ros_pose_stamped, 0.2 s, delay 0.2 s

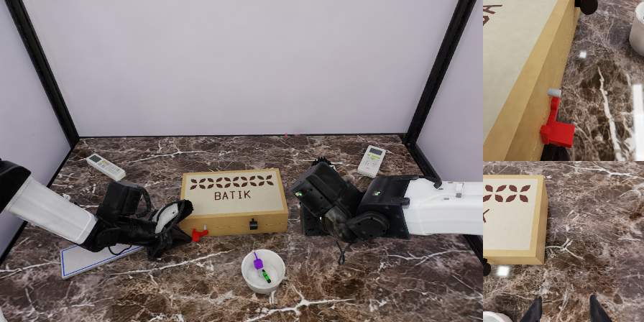R 281 -154 138, 72 5 -70, 6 -100 -1, 38. L 305 137 16, 25 -78 -58, -95 -31 0, 0. Camera -169 -1 663, 76 0 -65, 0 -100 -1
right_pose: {position: {x: 0.2812, y: -0.1536, z: 0.1382}, orientation: {x: -0.921, y: -0.025, z: -0.389, w: 0.016}}
right_gripper: {position: 0.0381}
left_pose: {position: {x: 0.3051, y: 0.1365, z: 0.0160}, orientation: {x: 0.719, y: -0.522, z: 0.371, w: 0.270}}
left_gripper: {position: 0.0000}

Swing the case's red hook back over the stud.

right_gripper: {position: 0.0380}
left_pose: {position: {x: 0.3063, y: 0.1276, z: 0.0273}, orientation: {x: 0.720, y: -0.519, z: 0.373, w: 0.271}}
